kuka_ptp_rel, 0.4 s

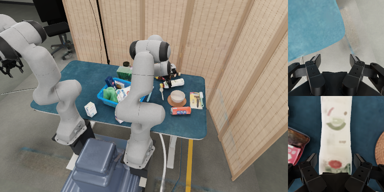R joints 10 35 -12 -116 -14 157 25, 628 -295 33, 14 -22 -97, -84 -55 1, 76. L joints 41 -8 34 -130 5 122 136, 124 734 279, 0 0 -100, -94 33 0, 62. Camera -522 -440 1022, 67 22 -71, 31 -95 0

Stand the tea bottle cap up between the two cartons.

R: GRIP(72.3)
L: PTP_REL {A1 0.02, A2 0.02, A3 0.01, A4 -0.03, A5 -0.04, A6 0.06, A7 -0.01}
L: GRIP(62.3)
